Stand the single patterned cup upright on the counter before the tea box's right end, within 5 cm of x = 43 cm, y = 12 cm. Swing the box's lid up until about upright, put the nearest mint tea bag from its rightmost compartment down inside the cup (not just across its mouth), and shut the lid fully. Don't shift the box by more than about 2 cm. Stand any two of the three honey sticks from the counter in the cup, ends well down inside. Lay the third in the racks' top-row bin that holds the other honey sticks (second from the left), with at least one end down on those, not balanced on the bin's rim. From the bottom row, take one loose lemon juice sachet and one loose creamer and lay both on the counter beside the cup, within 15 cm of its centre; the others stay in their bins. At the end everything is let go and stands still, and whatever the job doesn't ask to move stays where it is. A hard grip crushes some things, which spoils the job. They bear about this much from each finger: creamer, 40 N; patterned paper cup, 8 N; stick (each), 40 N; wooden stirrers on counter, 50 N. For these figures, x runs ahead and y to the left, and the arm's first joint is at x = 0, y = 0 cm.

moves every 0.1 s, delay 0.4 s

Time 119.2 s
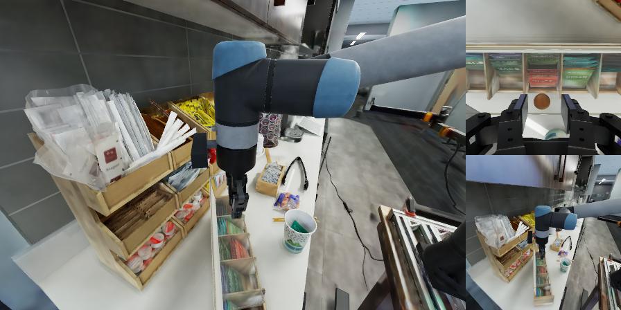C528 R496572321501600500485500599026

R500499500500500500485
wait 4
R502499500
R505499501
R513502502500501503490
R519506504499501505490
R526513505499500508490
R528518505499500508490
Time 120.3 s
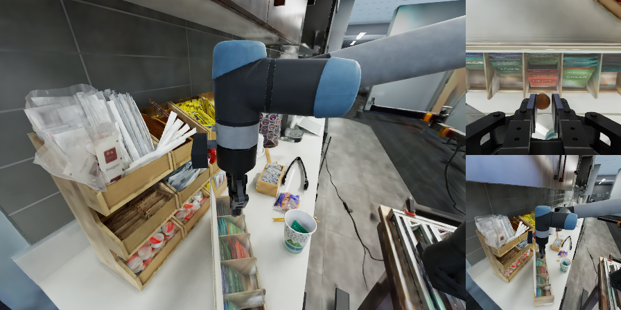C528 R497572320502600500485500599015

R529524505499500509490
R527528505498500508490
R524532504498500509490
R521534504498500509490
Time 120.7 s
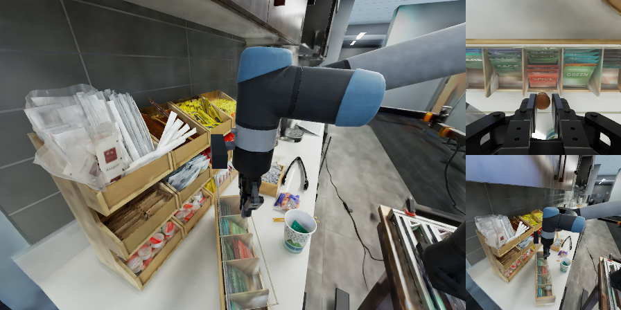C528 R503575321495600500485500599015

R517536503498500509490
R514537503498500508490
R509538502499500508490
R506539502499500509490
